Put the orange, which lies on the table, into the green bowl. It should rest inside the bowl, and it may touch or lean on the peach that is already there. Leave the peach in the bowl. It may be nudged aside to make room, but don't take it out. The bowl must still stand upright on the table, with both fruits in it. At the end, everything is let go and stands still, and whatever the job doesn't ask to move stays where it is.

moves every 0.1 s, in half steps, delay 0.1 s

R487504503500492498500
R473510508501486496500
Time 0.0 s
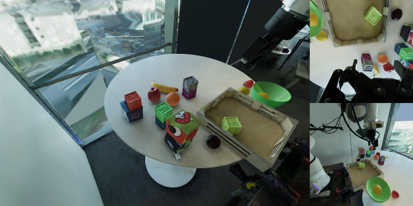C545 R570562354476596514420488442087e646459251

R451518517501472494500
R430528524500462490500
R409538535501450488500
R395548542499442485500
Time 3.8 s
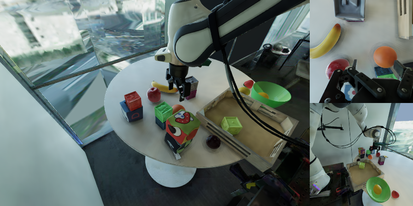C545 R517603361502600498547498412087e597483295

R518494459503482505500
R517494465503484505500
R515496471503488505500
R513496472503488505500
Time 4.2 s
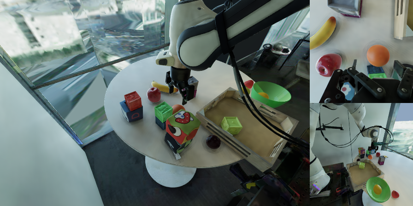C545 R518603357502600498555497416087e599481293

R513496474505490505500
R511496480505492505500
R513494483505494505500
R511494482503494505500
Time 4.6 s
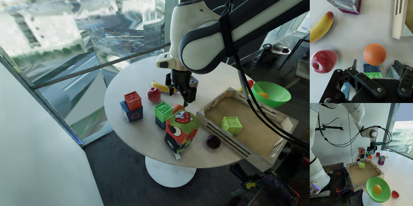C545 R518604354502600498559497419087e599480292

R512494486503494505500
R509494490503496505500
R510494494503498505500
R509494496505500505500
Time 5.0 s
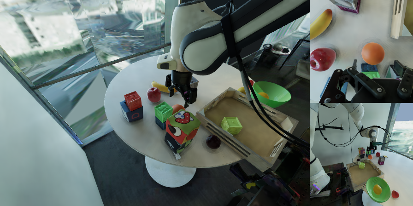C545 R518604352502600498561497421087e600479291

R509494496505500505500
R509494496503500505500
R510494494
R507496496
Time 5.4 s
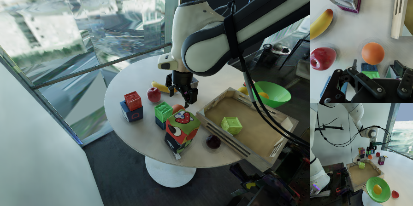C545 R519603352501600499561499421087e601478291

R505498497
hold
hold
R496502501
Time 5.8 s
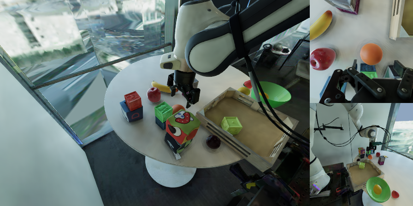C545 R520603352500600500561500421087e602477290

R496502501
R496502501
R496502501
R496502501
R496502501
R495502503
R495502503
R495502503
R495502503
R496502501
R496502501
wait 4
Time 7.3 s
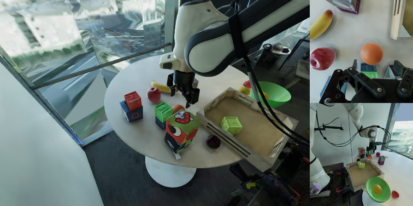C545 R519603352500600500561500421087e601478290

hold
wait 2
R504524501
R504548501
R503548503
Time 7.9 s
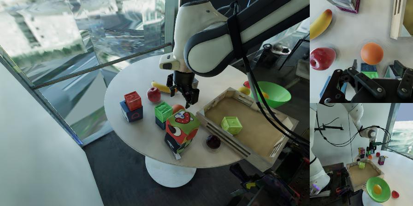C545 R519604352500600499561499421087e601478291

R501556504
R500552506
R500548506
R500540508
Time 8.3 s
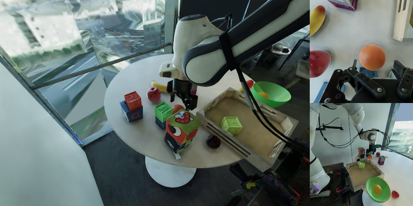C545 R519613351500600498561498421087e598482293

R500534508
R502526509
R501522511
R501520511
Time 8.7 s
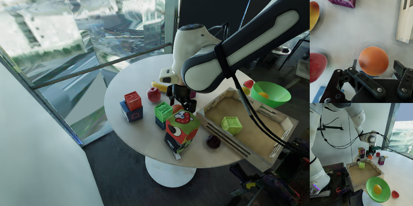C545 R519617351500600498561498421087e597484295

R501514511
R501514511
R501514511
R501514511
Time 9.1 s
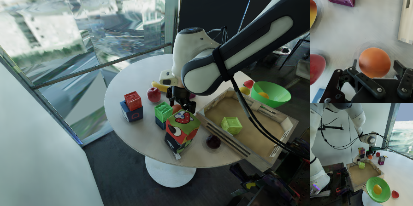C545 R519619351500600498561498421087e596485296

R501512511
R501508511
R503504511
R504502509506500500460
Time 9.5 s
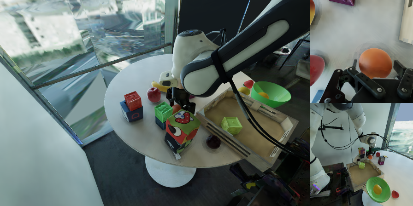C545 R519621351500600497561498421087e596485296

R504502509506500500460
R504502507504500499460
R505504503505500497460
R506506501503500497460
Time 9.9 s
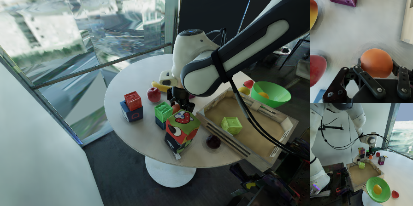C545 R519620352499600498561499421069e596485296

R506506501502500499460
R506506501502502499460
R506506501
R506504501
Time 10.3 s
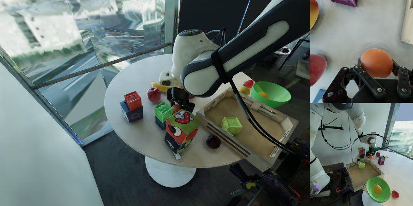C545 R519620352500600499562499421069e596485296

R506504501
R506504501
R506504501
R506504501
R506504501
R506504501
R506504501
R506504501
R506504501
R506504501
R506486501
R506468501
R514432503
R518396502
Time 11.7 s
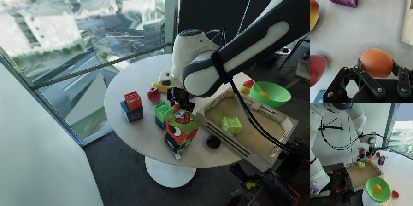C545 R519620353500600500561500421069e596485295

R546362499
R573344496
R613352495497512497490
R640370491494524499490
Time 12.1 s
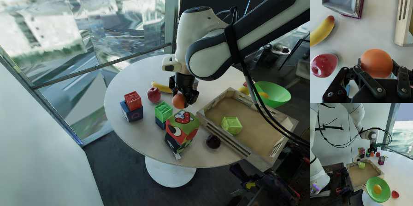C545 R523604357499600502560502420069e602478291

R662398487494538499490
R669420482494548500490
R670438478493552502490
R669450476493554502490
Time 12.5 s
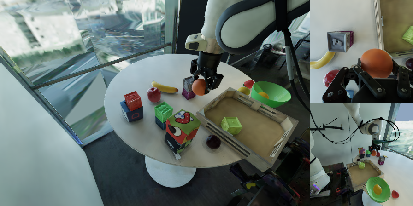C545 R544591361501600503545502411069e615468283

R669458476493554502490
R666466477495556505490
R662472478495556505490
R659476482497556505490
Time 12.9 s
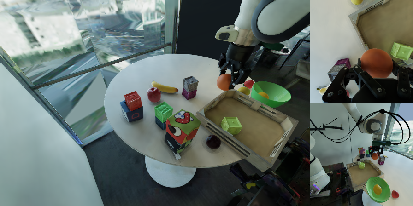C545 R574587364503600502515501401069e627463276

R654482485497556505490
R653488489499556506490
R652494492500554506490
R651500496501554504490
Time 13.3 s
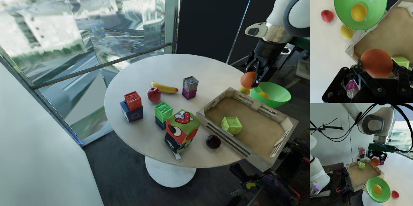C545 R599587365502600499487500401069e635461271

R649506498501554504490
R648510502503554503490
R633514502503548503490
R617514502504544501490
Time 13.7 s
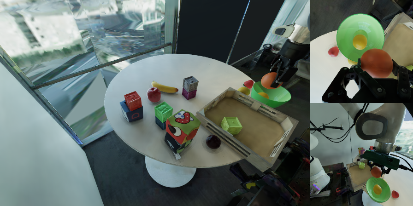C545 R623590367501600499460499408069e640460269

R591514500502532500490
R570514501502522500490
R545512503502514500490
R530510503502508500490
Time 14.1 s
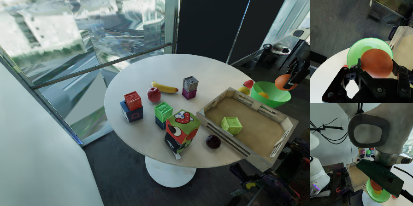C545 R636593368500600500448500414069e642460270

R514504501
R504500499
R500496498
R499494498
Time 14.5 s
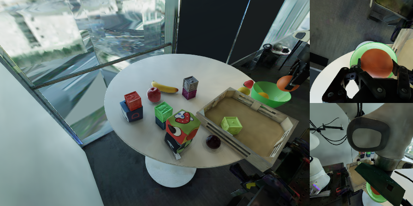C545 R639594368501600500446500416069e642460271

R499494498
R499494498
R499494498
R499494498
R497494497
R495494497
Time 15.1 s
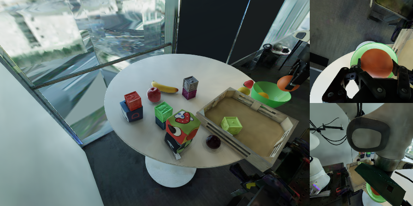C545 R639594368501600500446501416069e642460271

R495494497
R497496497
R499498498
hold
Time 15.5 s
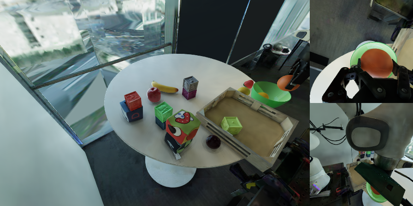C545 R639593368501600501446501416069e642460271

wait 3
R494528499
R492550498
R492558498
R496564501
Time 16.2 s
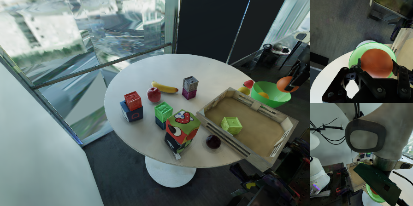C545 R638596367500600501446501416069e641461271

R499560506
R500554508
R500546510
R500540510
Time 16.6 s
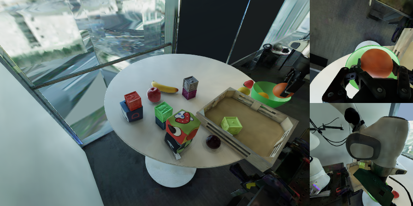C545 R638603366500600500445500416069e640462276

R500534508
R500526508
R500526508
R498526508
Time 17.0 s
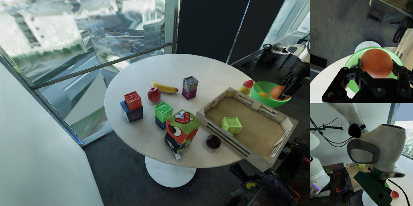C545 R638607366500600500445500416069e638463280

R498528508
R498526508
R500520506
R500516506
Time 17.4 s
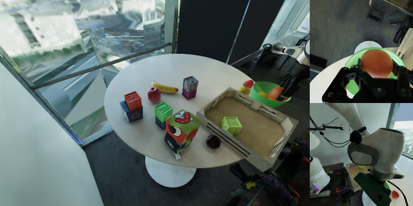C545 R638609366500600500445500416069e638463282

R500512508
R500510508
R500510508
R500510506
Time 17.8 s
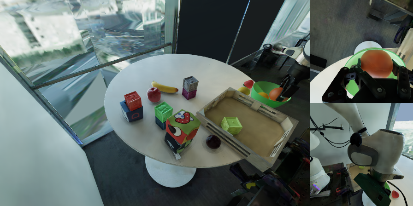C545 R638610366500600500445500416069e637463282

R500508506
R499504506
R499500506
R499498504
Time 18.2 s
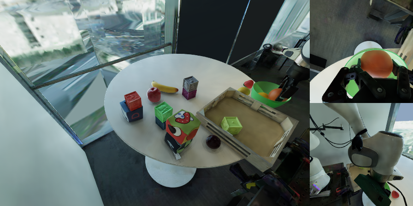C545 R638611367500600501446501416069e637464284

R501500502
hold
R502500500498500500514
R500498500498500500509
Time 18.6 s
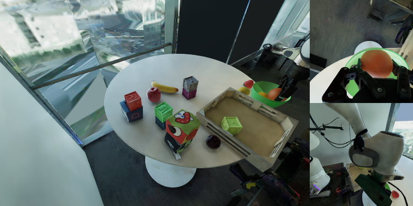C545 R638611367500600501446501416069e637464284

R500498498498500500509
hold
R501498496
R501498496
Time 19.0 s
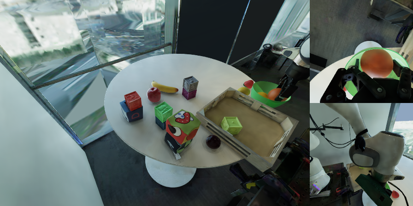C545 R638611368500600501446501416078e637464284

R501498496
hold
hold
hold
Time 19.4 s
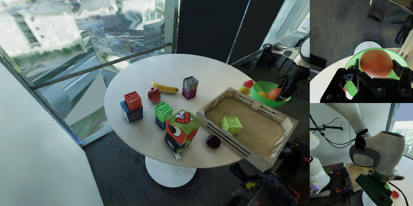C545 R638611367500600500446500416078e637464284

hold
R500484500
R500468500
R500434498
R500404498
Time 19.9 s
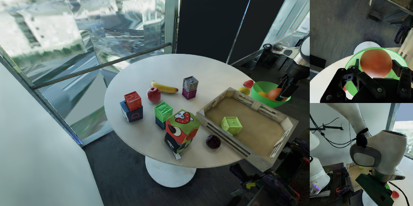C545 R638609368500600499447499416078e637464283

R501376496
R500362494
R500372492504502501509
R502388490504502501509
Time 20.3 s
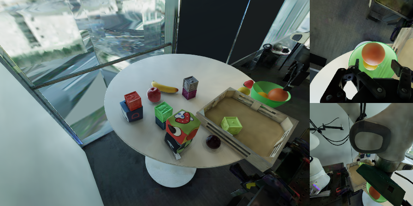C545 R638591368500600499447499415080e642461271

R504418491502502499507
R506442491
R505470495
R505486497
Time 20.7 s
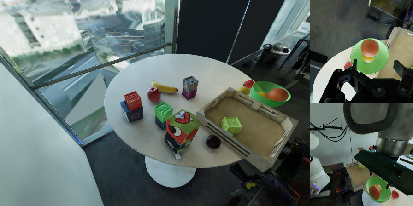C545 R637580368498600499447499415087e645459263

R505496497
R506498500
R506498500
R506498500
